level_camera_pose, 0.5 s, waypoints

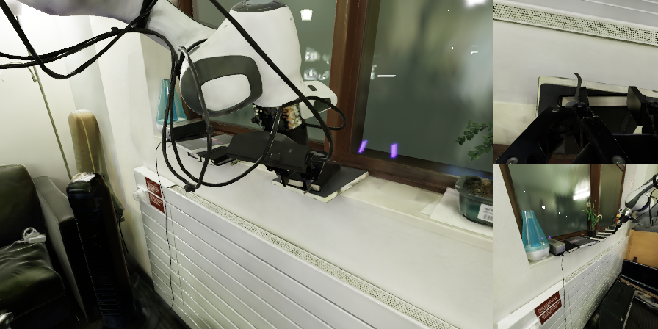R 99 234 515, 24 90 37, -84 0 54, 44. Camera 264, -1 35 94, 100 2 0
R525559379524590537416500554044

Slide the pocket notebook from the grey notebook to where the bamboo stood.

R526559381524590537417500555044
